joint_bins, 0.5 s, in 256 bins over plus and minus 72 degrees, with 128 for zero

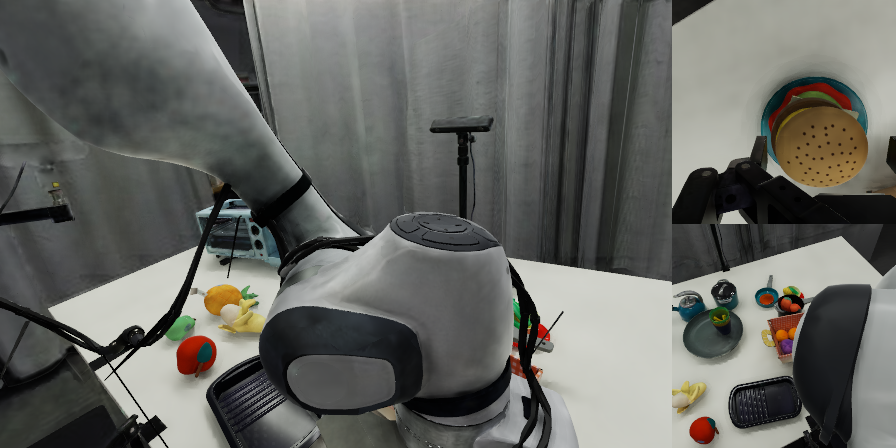R joints -34 24 -10 -132 11 154 -27, 366 -368 60, -1 2 -100, 43 90 1, 87. Camera 175 -469 486, 67 67 -32, 66 -74 -15

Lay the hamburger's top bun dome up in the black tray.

128 128 128 128 128 128 128 255
